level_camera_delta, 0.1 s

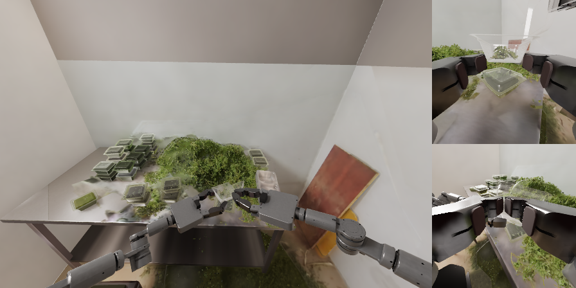R 102 593 529, -79 26 55, 58 2 81, 18. L 40 707 605, 85 5 53, 53 1 -85, 72. Base. Camera 816, 1 49 87, 100 -2 0

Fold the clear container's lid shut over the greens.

R488493528500500499501 L500500500500500500484 B500500500
